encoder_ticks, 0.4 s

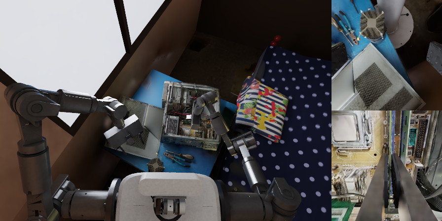R joints 148 -89 -124 -59 30 109 -55, 516 -187 54, 0 -1 -100, 99 -11 0, 3. L joints 137 -94 48 106 6 42 102, 265 168 333, -33 -24 -91, -60 80 0, 94. Camera 7 20 1339, 42 -1 -91, 1 -100 2
3731,1041,639,1381,2395,3286,1428,3,3603,978,2590,3251,2118,2529,3213,94

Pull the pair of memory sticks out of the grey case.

3674,1086,745,1312,2470,3247,1383,0,3603,978,2590,3251,2118,2529,3213,94
